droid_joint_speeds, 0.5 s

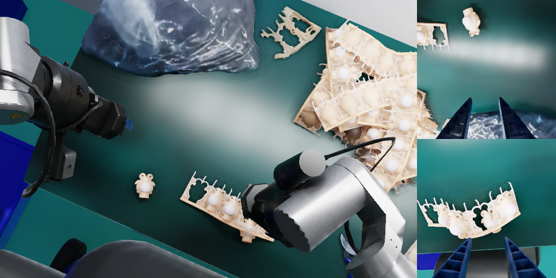R joints -31 -39 50 -109 -51 86 -17, 217 -88 86, -15 18 -97, -23 -96 -14, 39. L joints -46 77 -77 -119 -112 -36 34, 276 192 125, 9 -37 -92, 1 93 -37, 32. Camera 169 -17 1073, 15 7 -99, 41 -91 0

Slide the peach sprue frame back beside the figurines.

[0.44, 0.18, -0.37, -0.17, 0.39, 0.08, 1.42, 0.60, 0.00, 0.00, 0.00, 0.00, 0.00, 0.00, 0.00, 0.70]
